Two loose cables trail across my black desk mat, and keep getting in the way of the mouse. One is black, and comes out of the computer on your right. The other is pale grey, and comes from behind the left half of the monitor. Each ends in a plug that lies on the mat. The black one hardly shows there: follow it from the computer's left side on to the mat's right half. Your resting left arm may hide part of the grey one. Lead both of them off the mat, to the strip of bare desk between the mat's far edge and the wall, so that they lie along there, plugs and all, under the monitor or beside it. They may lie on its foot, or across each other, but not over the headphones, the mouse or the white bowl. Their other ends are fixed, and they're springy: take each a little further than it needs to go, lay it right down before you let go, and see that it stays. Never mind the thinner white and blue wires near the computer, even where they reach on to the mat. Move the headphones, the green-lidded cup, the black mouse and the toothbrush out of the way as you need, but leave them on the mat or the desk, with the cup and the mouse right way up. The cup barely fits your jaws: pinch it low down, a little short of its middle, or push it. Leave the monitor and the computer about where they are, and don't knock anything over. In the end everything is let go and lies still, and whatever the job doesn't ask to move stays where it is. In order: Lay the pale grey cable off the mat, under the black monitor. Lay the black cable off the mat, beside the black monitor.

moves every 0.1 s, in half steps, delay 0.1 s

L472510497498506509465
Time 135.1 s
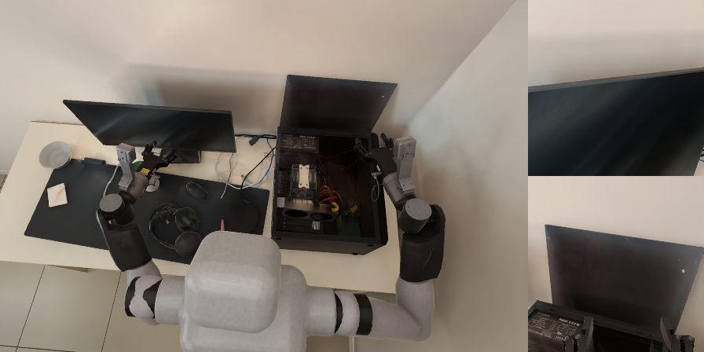C568 R579699362481526595598500520070e603734239 L421734374532528590594497467071e418757248

L446518495494512518465
L424526496491514523477
L424526496492514524494
L426526495493512522500
L429526492492512521500
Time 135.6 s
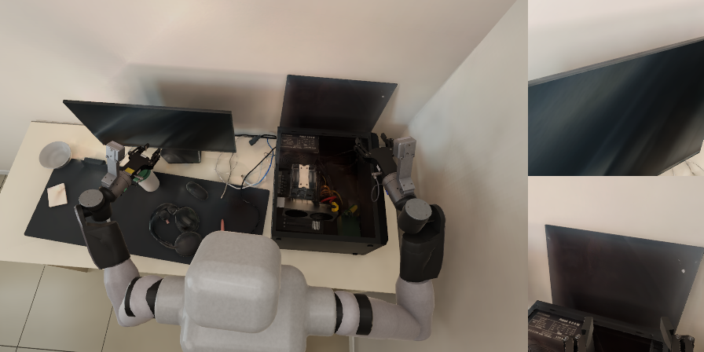C568 R579699362481526595598500520070e603734239 L408738373538537585589510456036e403751247

L426526492491514523500
L428524494492514524500
L429524495493512522500
L428526494492514521500
L429526495492514521500e436434495
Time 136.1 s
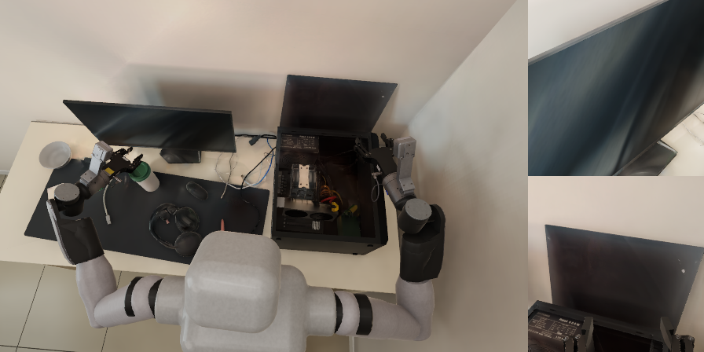C568 R579699362481526595598500520070e603734239 L391744371540549577580523444036e389741248

L429526492491512523500e436426492
L428536486489514524500
L438532486492514521500
L439534485491514523500e463442500
L440538480491518526500e460432500
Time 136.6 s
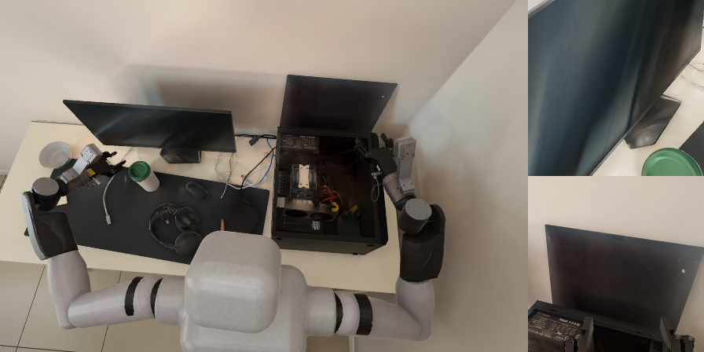C568 R579699362481526595598500520070e603734239 L375750369539561569566534433036e377727248

L449534482492512521500
L460532480493516520500
L465530479495526524500
L461532479495528526500e474434515
L463530480495528526500e474430515
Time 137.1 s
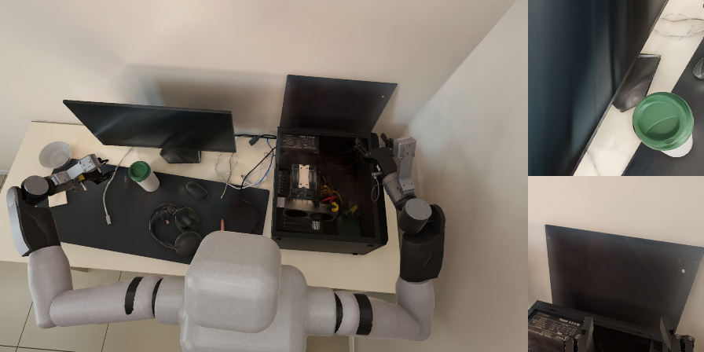C568 R579699362481526595598500520070e603734239 L364757364537571560544543421036e371715250

L463540473491528528500
L466542472491528528500
L469538472494528528500
L470534473495528526500
L472536474495528526500e492456514
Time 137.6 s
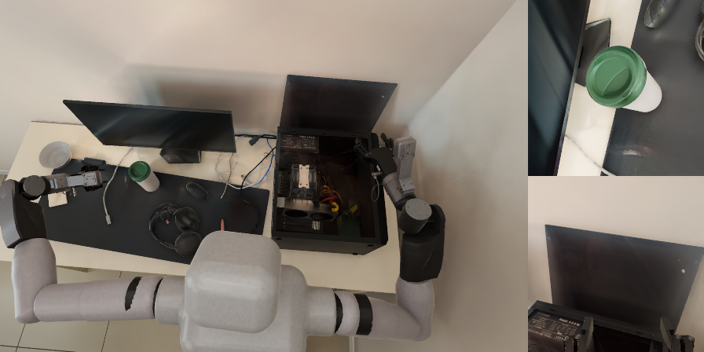C568 R579699362481526595598500520070e603734239 L356766358532582547511546412036e367704254

L471538471495528526500e492458514
L471542466493530527500
L472542467493528527500
L473538470494528528500
L477536471495528526500
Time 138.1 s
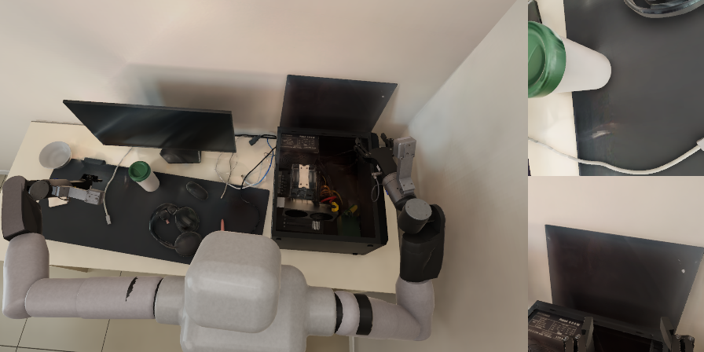C568 R579699362481526595598500520070e603734239 L349775351522591536477541412036e366696257

L483534475493530522500
L490530480491530518500
L488516486492518514500
L491510488489520512500
L494512491483528512500
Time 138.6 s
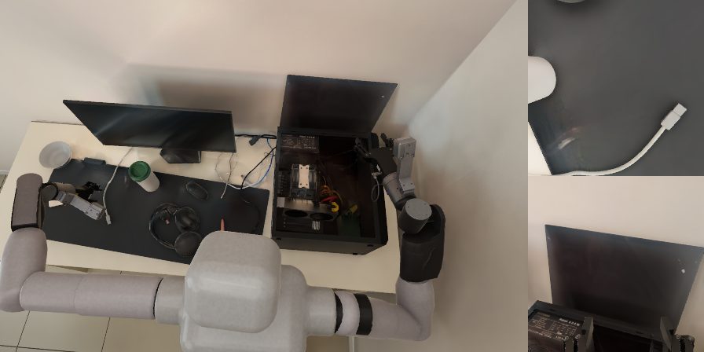C568 R579699362481526595598500520070e603734239 L346782347514595528452532418036e366689262

L486522475475534521500
L489528474477530518500
L495516486486518509500
L498512493488518509500
L496512492487522510500
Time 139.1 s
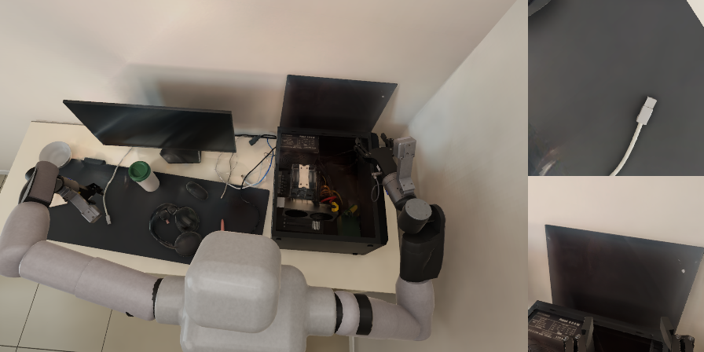C568 R579699362481526595598500520070e603734239 L344785344508599512431514429036e370677278

L499510494488520509500
L498510493488520509500
L496512492487522510500
L500508497492514507500
L503504500
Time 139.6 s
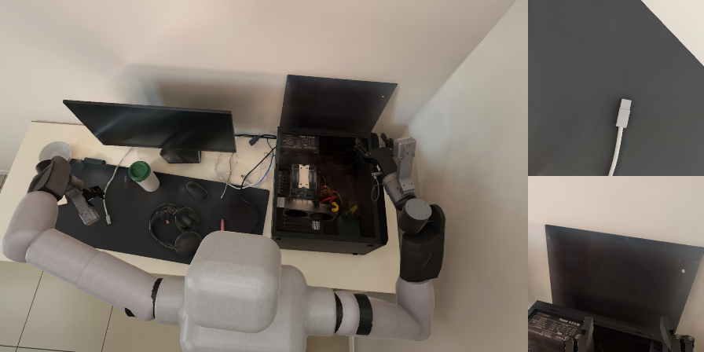C568 R579699362481526595598500520070e603734239 L343787342501600501419502441036e373677285

hold
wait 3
L500506500500502500500
L503512500500506500500
L503512500500506500500
L503512500500506500500
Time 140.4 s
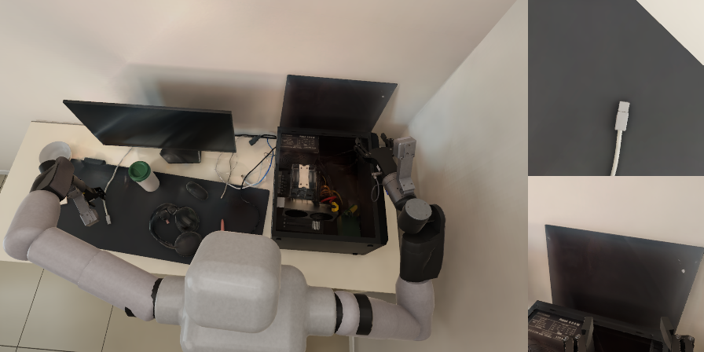C568 R579699362481526595598500520070e603734239 L344789342500600500417500444036e373677286

L503514500500508500500
L503512500500508500500
L503512500500506500500
L502512501500508500500
L502512501500508500500
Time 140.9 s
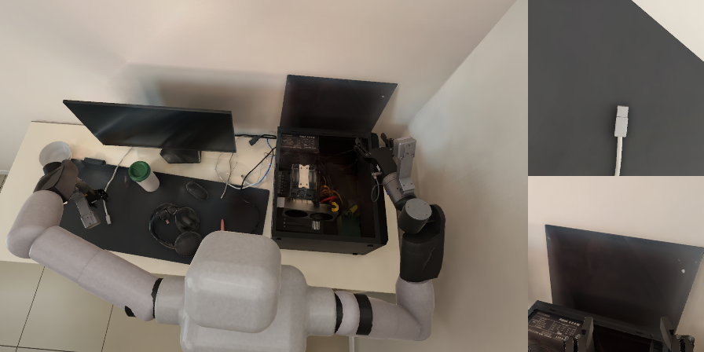C568 R579699362481526595598500520070e603734239 L344792342500600500414501450036e374679287

L502512501500506500500e498512499
L503514500500506500500e498514499
L504514498
L501514498
L500514500
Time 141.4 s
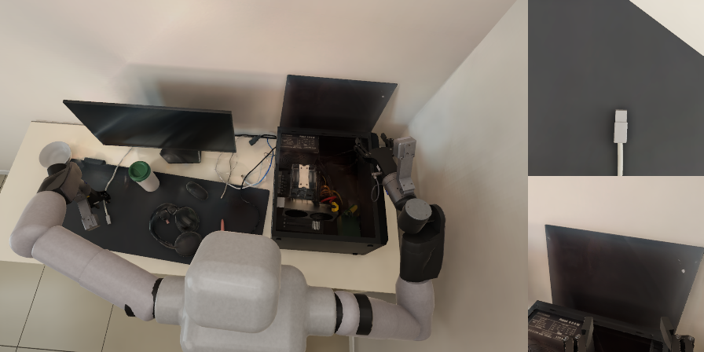C568 R579699362481526595598500520070e603734239 L345796342500600500411501454036e374681288

L499512502
L499508502
L499506502
L499506502
L502506501
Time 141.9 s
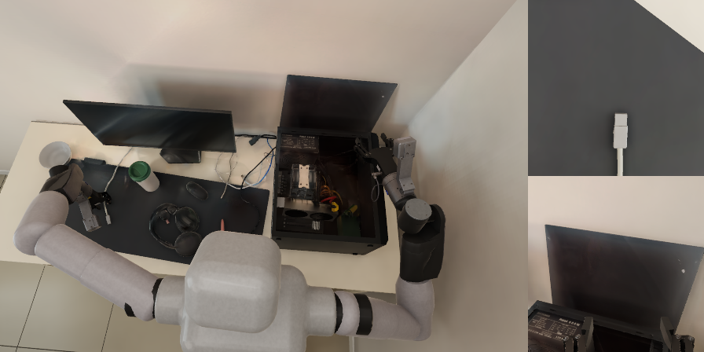C568 R579699362481526595598500520070e603734239 L345798342500600500411501454036e374682289

L502506501
L502506501
L500500500
L500500500
L500498500
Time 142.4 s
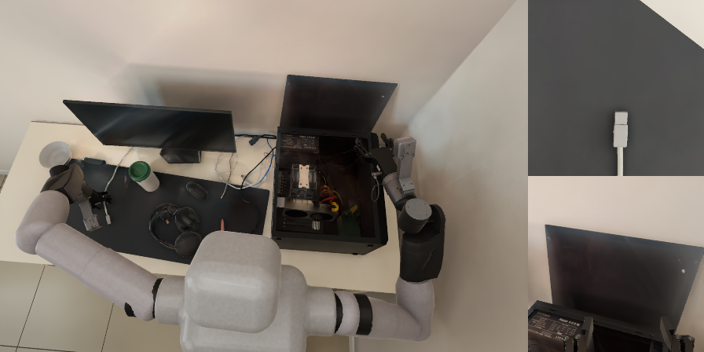C568 R579699362481526595598500520070e603734239 L345798342500600501411500454036e375682290

hold
L500500500500500500486
L500502500500500500486
L500504500500500500481
L500506500500500500488
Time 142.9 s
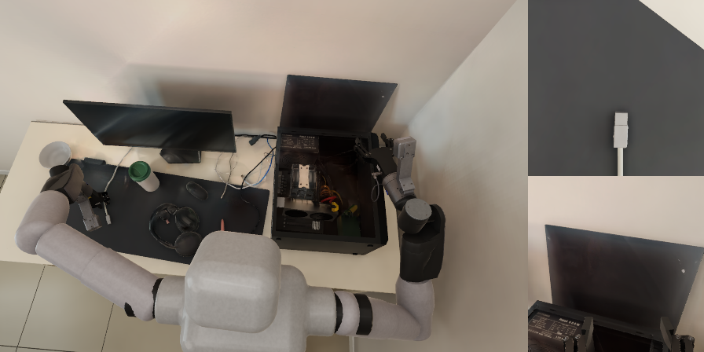C568 R579699362481526595598500520070e603734239 L345799342500600500411501454021e375682290

L500504500500500500493
L500502503
L500502503500500500488
L500502500500500500488
L500500500500500500495
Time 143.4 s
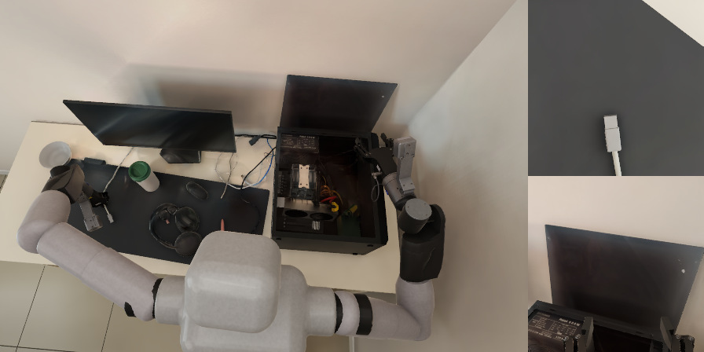C568 R579699362481526595598500520070e603734239 L345799342501600501411501454005e375683290

hold
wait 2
L502480501
L502462504
L507440510
L512428514
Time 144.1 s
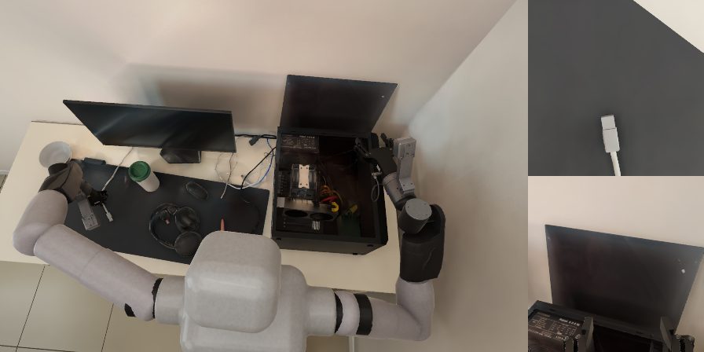C568 R579699362481526595598500520070e603734239 L345795342500600500411500454004e374681288

L509452514
L504482511
hold
hold
hold
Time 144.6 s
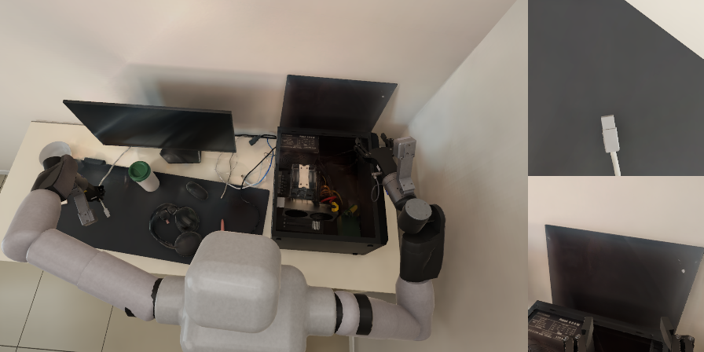C568 R579699362481526595598500520070e603734239 L346787344500600500411500454004e373677284

L507480508508492493497
L512462517514486488497
L515444526519480481497
L519436531521476478497
L517432535524474478497
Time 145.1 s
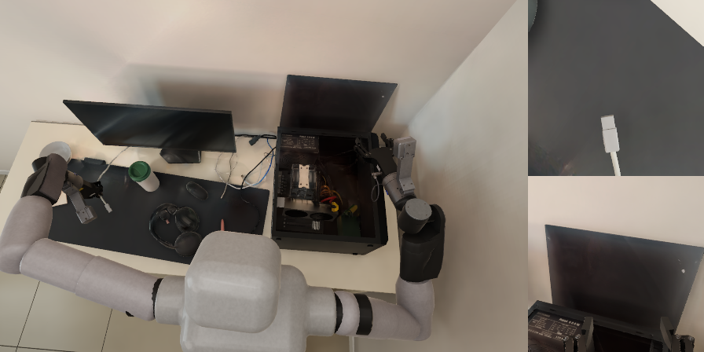C568 R579699362481526595598500520070e603734239 L349780347509599510417513445004e370678277

L519432534524474478497
L521434538525474479497
L526438542527476477497
L538438553528476476497e493590452
L546436562529476474496e503602462
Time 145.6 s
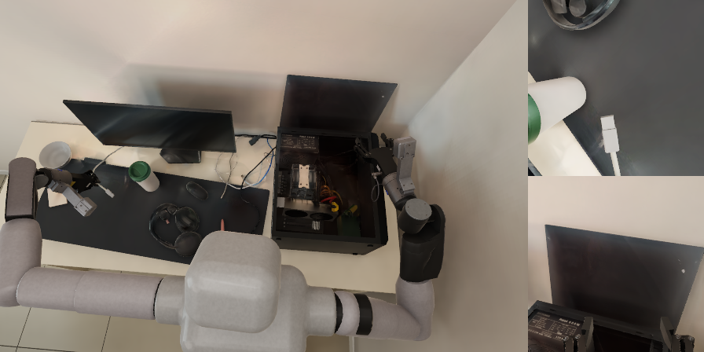C568 R579699362481526595598500520070e603734239 L353765354522592531436538433004e366687262

L548446560525480479496
L551458563524484481496
L545462553521488485496
L547472550519486484496
L552474554519486484496
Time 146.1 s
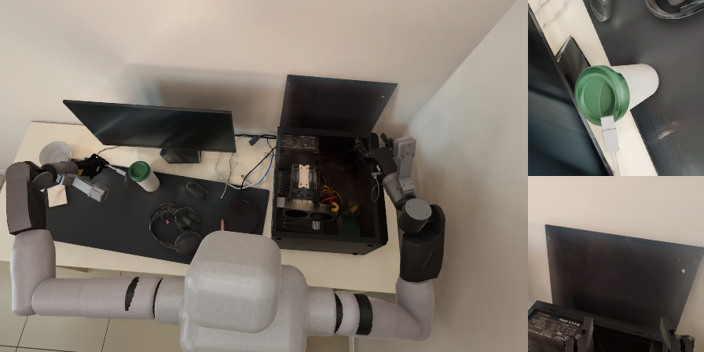C568 R579699362481526595598500520070e603734239 L364755368529580552456560433004e367702257

L552478551518488486496
L557484544517488488496
L563490539514486488496
L564490535511488488496
L569496528503490492496
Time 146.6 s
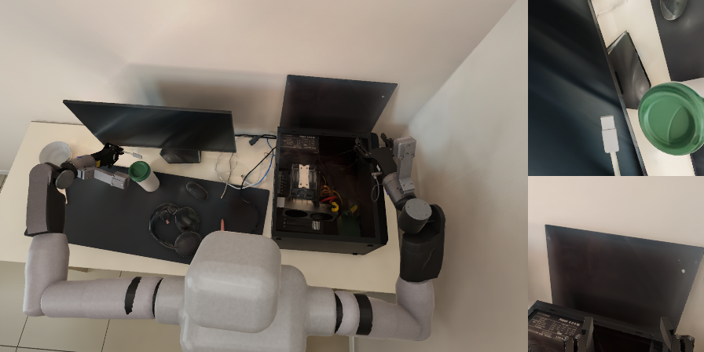C568 R579699362481526595598500520070e603734239 L377752379529569566472573437004e368709256

L572504521495490496496
L579506518493490500496
L553500512497494500496
L554504508496496499496
L558516508494490498496
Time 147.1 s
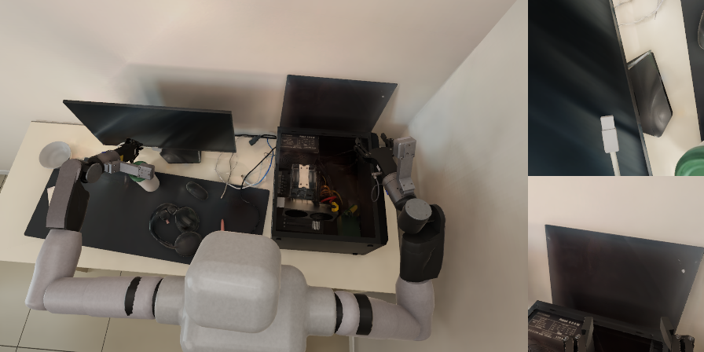C568 R579699362481526595598500520070e603734239 L392753384525570567480571433004e369711259

L576520509494490498496
L554512505496494499496
L552514507497498498496
L554526508494496498496
L564532505492496497496
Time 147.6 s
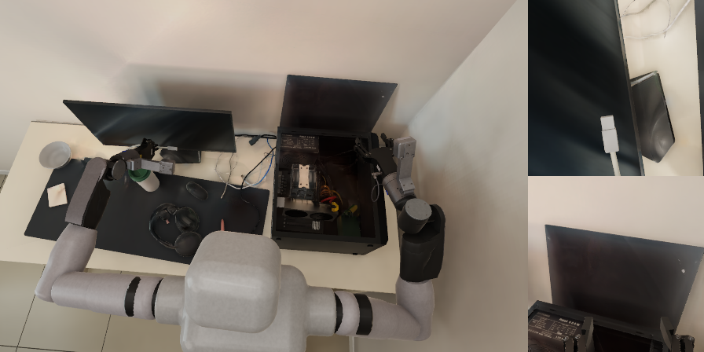C568 R579699362481526595598500520070e603734239 L405759385520573565486568428004e371716263

L561532505495496496496
L559540504495496496496
L553540502494498498496
L552540504494498498496
L552544504492496497496
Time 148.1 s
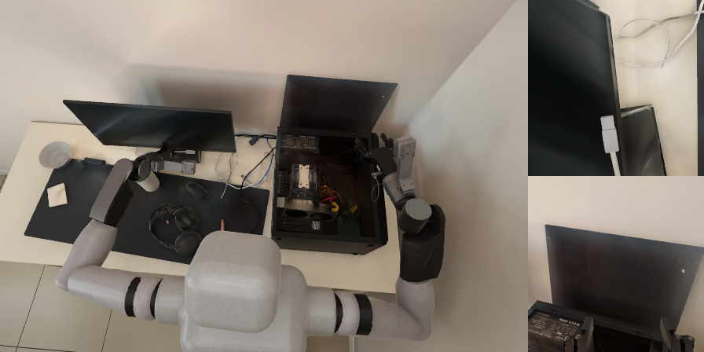C568 R579699362481526595598500520070e603734239 L419769386519577561489564424004e377725269

L549546501492496497496
L548544503494496498496
L549548504492496497496
L548546503492496497496
L545544503494496498496
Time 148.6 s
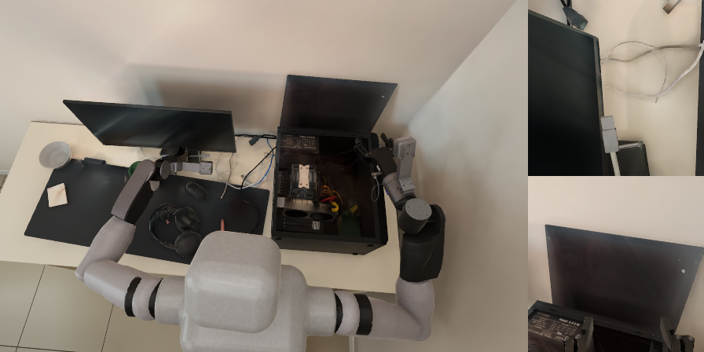C568 R579699362481526595598500520070e603734239 L431781386519580557493559420004e384732274

L543542502494496498496
L532530501
L522522504
L518524506
L515518504
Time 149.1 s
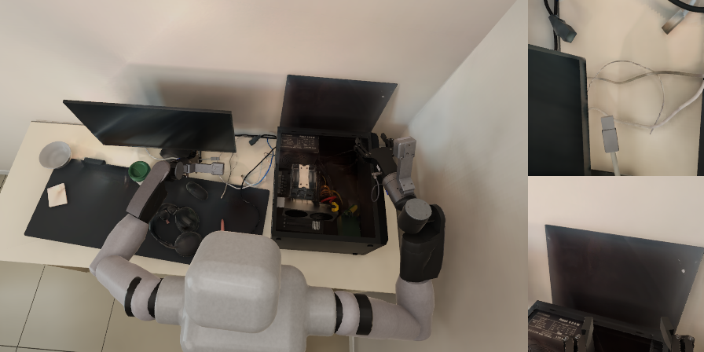C568 R579699362481526595598500520070e603734239 L439789387518582555495557418004e390737277

L513516502
L511514506
L513518502
L508510503
L508508503
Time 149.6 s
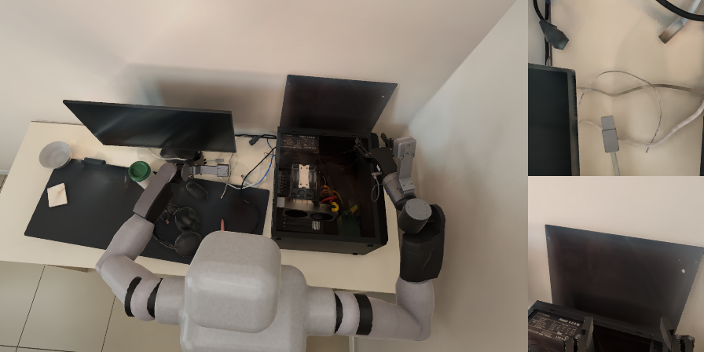C568 R579699362481526595598500520070e603734239 L442794387518582555495556417004e393739278

L506508505
L509512504
L508512503
L508510503
L503504502
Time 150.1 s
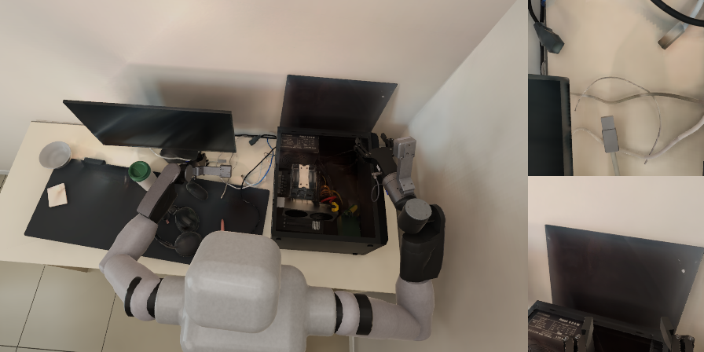C568 R579699362481526595598500520070e603734239 L444796387518582555495556418004e395741279

hold
hold
hold
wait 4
L500498500500500500514
L500494500500500500513
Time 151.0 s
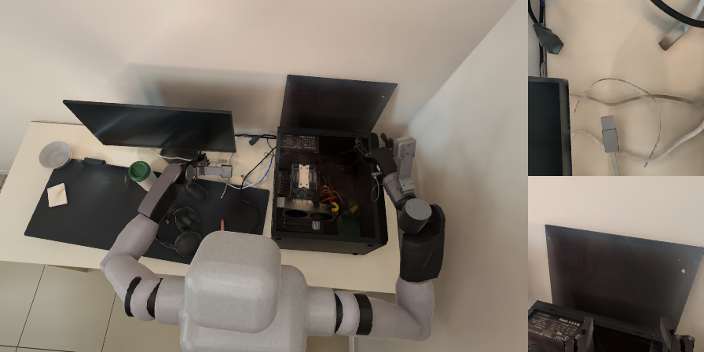C568 R579699362481526595598500520070e603734239 L445797388518582555495556418005e395741279

L497474488496500499510
L492454474493500500500
L489434457488500503500
L493430442481500506500
L505440436474502508500
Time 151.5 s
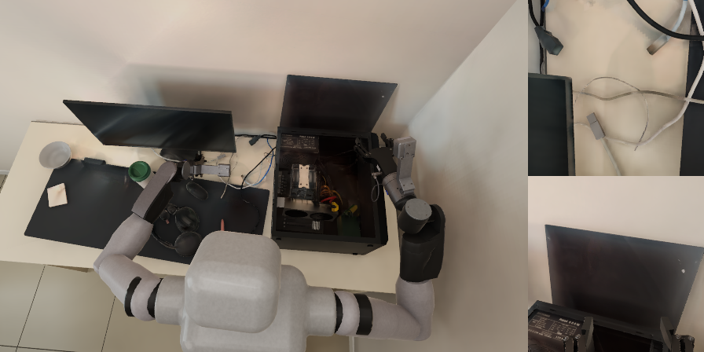C568 R579699362481526595598500520070e603734239 L443790382517585549496551414016e392738279

L512456437470500510500e476448542
L513474462481500506500e477452538
L507476463481502509522
L511478441472500511522
L507478460480502510514e477410551
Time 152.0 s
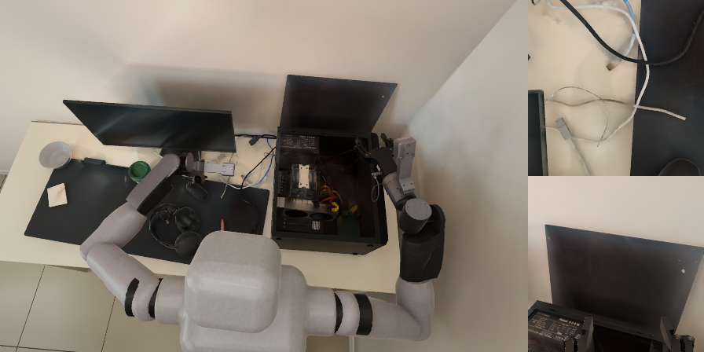C568 R579699362481526595598500520070e603734239 L446781368512595529494529405023e386727287

L503478465480502513500e489406552
L512484444470500513500
L505482466482500511500
L507488470489492504500
L520496450487484498500
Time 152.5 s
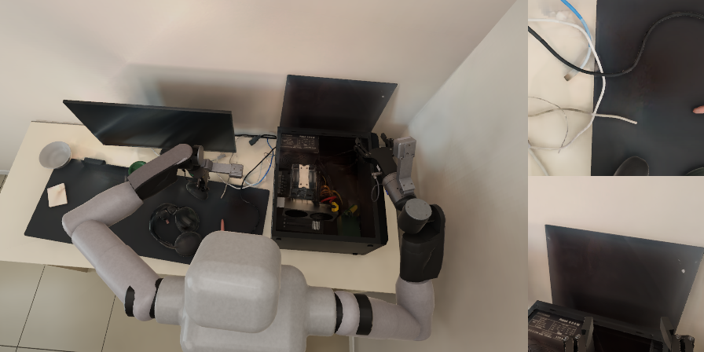C568 R579699362481526595598500520070e603734239 L449776355504600506494507400037e384705299

L527500443493478490500
L529502447499470484500e479506472
L526512445502466484500e476514462
L520514445502466487500
L514512461499482492500
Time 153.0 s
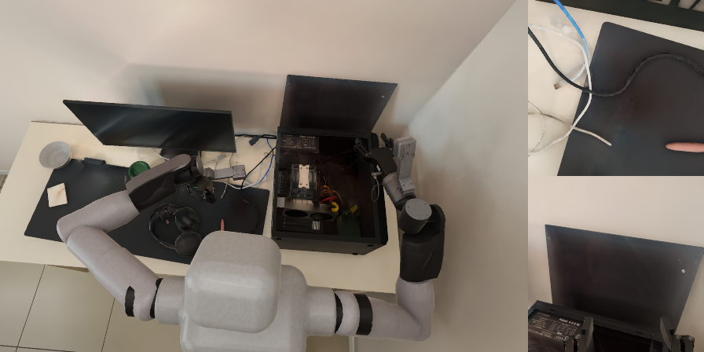C568 R579699362481526595598500520070e603734239 L457776343514599506519503402037e381705295

L512508467503474492500e485450494
L517510460506466489500e483484480
L528514449504462485500
L532516439503460482500
L541520428498460489500
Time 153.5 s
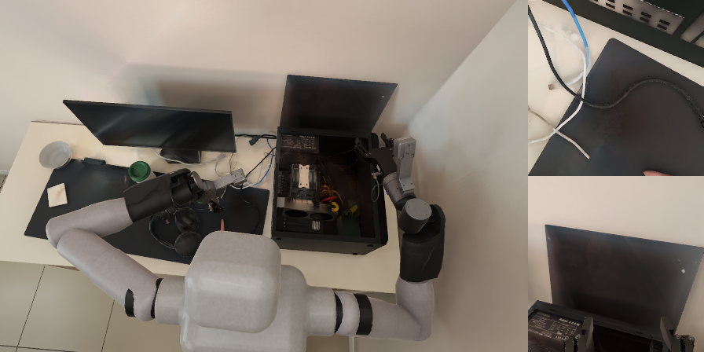C568 R579699362481526595598500520070e603734239 L463778335522597514542503409037e378701293

L544522423494462498500e518526516
L538516441494474501500e523506532
L538514441494474505500e534510545
L544512443494472505500
L541510451495482504500
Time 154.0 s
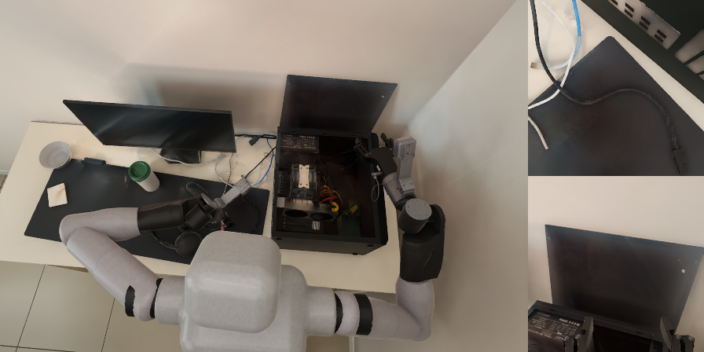C568 R579699362481526595598500520070e603734239 L471782322518597517567500426037e382708296

L539510454495484504500
L537510457495480504500
L538510456494484501500e548502546
L529510464494486501500e542488544
L515502484499494502500
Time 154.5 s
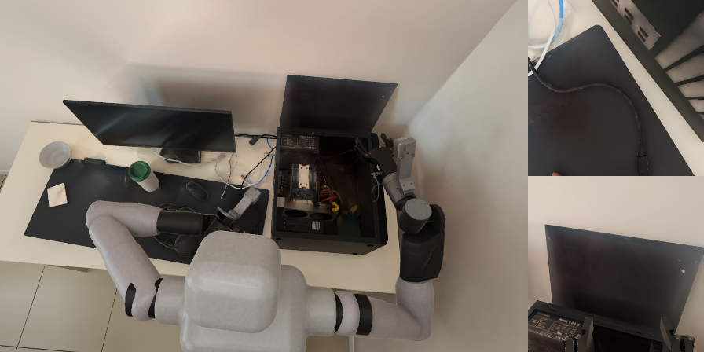C568 R579699362481526595598500520070e603734239 L480784312513598516579500439037e393712305

L511502488499496502500
L511504486499492502500e525484526
L513504482497492500500e530476530
L511502488499496502500
L511502488499494502500
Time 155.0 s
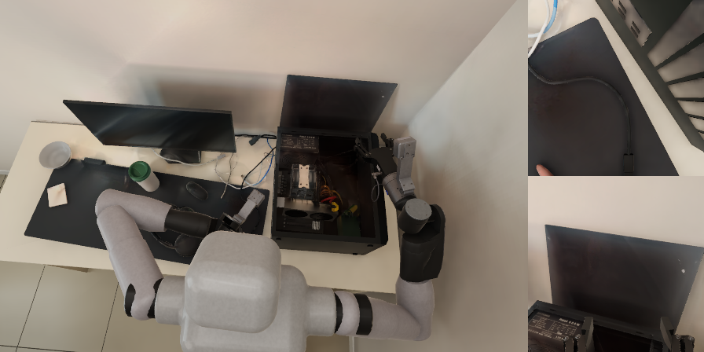C568 R579699362481526595598500520070e603734239 L483785308511598516583500444037e399709312

L510504487499494502500e529480524
L512506484497494500500e530472527
L506502495
L504500498
Le505490506
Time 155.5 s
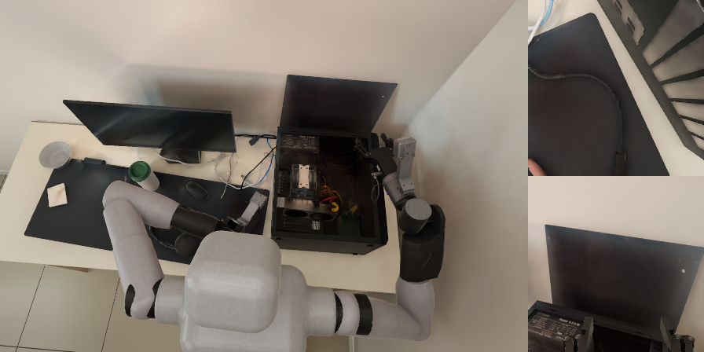C568 R579699362481526595598500520070e603734239 L485786306509598515585500448037e405706316

Le505492506
hold
hold
hold
L503520502
L508538509
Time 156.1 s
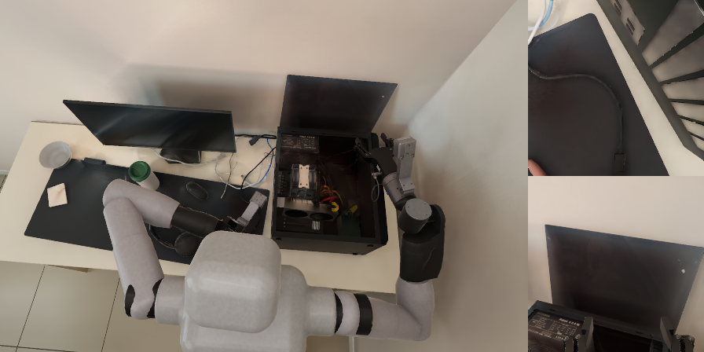C568 R579699362481526595598500520070e603734239 L486786307509598516585500448037e405705317

L508546506
L506544505e523498512
L503534500e520490513
L498520506
L499516504
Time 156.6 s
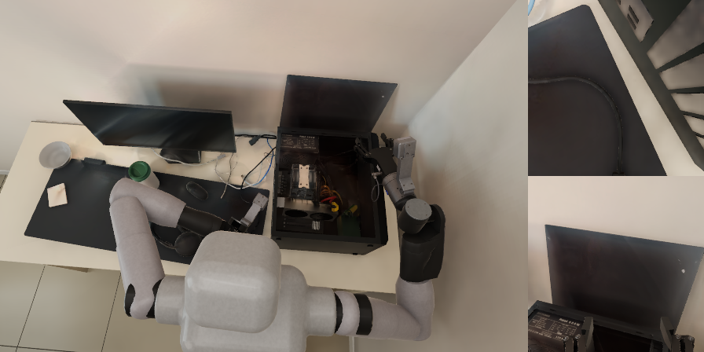C568 R579699362481526595598500520070e603734239 L487795308509598515585500448037e409706318

L499516502
L500514497500500500486
L500508497500500500486e513488510
L500506497499500502491e514484511
L499502504
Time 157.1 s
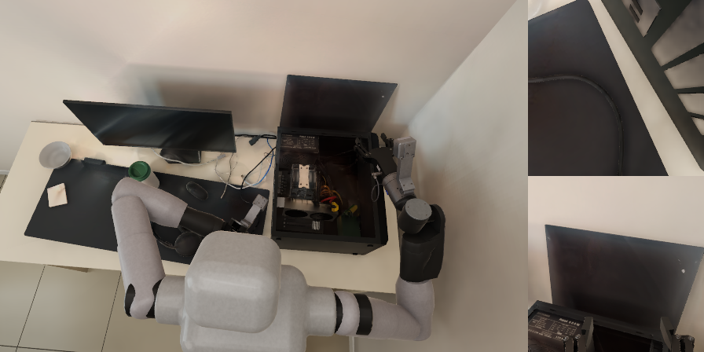C568 R579699362481526595598500520070e603734239 L487798308509598515586500448026e410706318

L500502503500500500476
L499502502500500500476
L499500502500500500487
L499500502502500501488
L499500502502500501488
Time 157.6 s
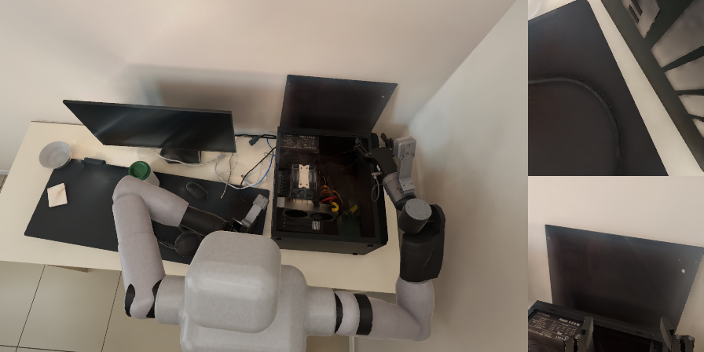C568 R579699362481526595598500520070e603734239 L487798308509599515585500448013e411705319

L499500502500500500488
L498472506
L496442509
L489416522
L480408527
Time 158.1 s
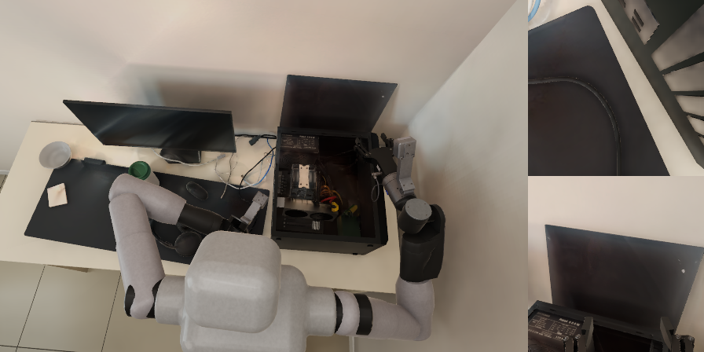C568 R579699362481526595598500520070e603734239 L486792309508599514585500448013e409701319

L488440523
L498476513
hold
hold
hold
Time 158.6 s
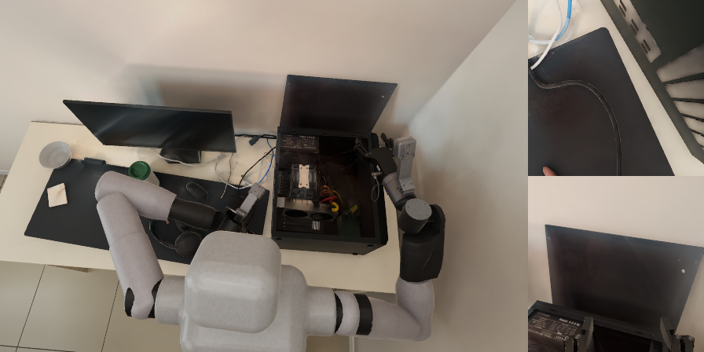C568 R579699362481526595598500520070e603734239 L484782312509599515585500448013e403694317

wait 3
L482478521506510499490
L462456544511520498490
L447436565515524496490
L440428570518528496490
L437426575518528496490
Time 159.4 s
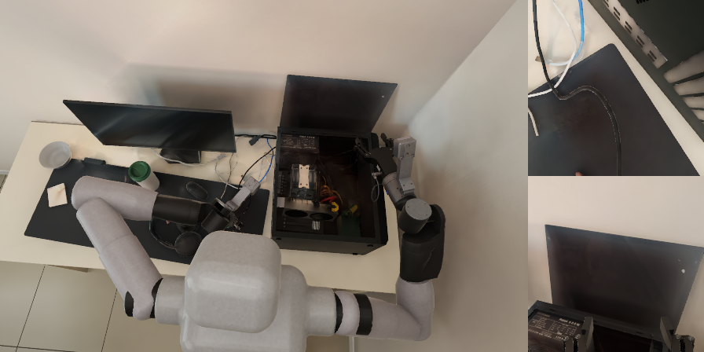C568 R579699362481526595598500520070e603734239 L476773320513597520576504435013e393688310

L434430576518528496490
L442444569516522499490
L448458556510516503490
L453462553509516504490
L467474538506508502490
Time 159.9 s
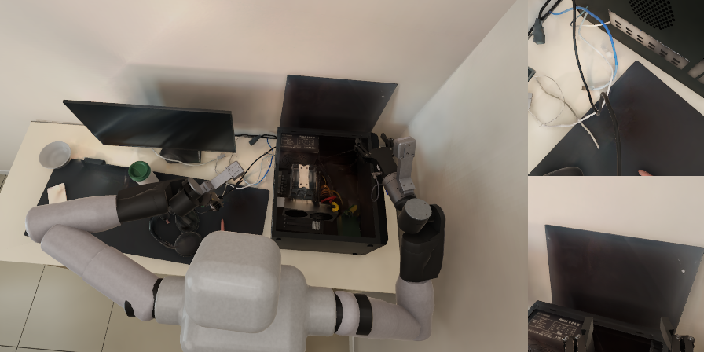C568 R579699362481526595598500520070e603734239 L464760335519594528559512420013e377683293

L467478538506508505490
L459478545507516508490e488484476
L451472553508516509490e487478473
L464482535505508506490
L465484534506510505490
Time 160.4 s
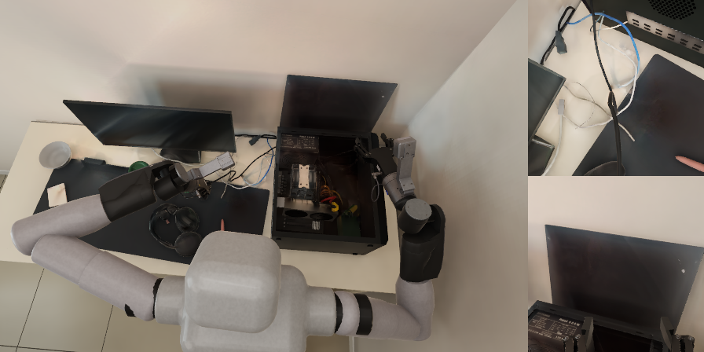C568 R579699362481526595598500520070e603734239 L453753346517593532546521414013e373680286

L456482542507516508490
L446478552507514508490
L465484537505508506490
L464486535505510506490e498478489
L458482543507516508490e500476487
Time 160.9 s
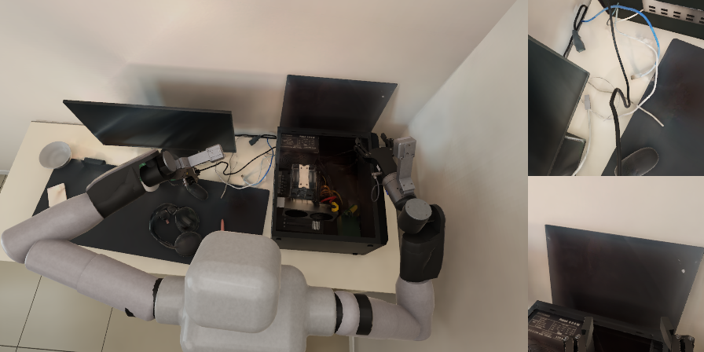C568 R579699362481526595598500520070e603734239 L444749356516592535534528410013e372678282

L445476554508516509490
L464484535505510506490
L464486535505510506490
L458484543507516508490
L445480554508516509490
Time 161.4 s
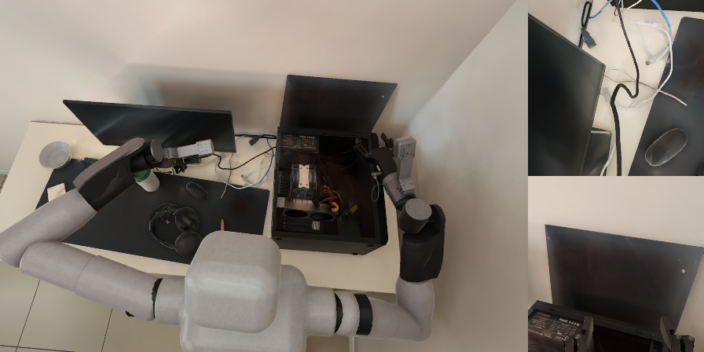C568 R579699362481526595598500520070e603734239 L434745366515591539519536409013e371674280

L462488534505510506490
L461500536507512508490
L453510543509520512490
L448514543507516510490e498518503
L456536532503506512490e500520510
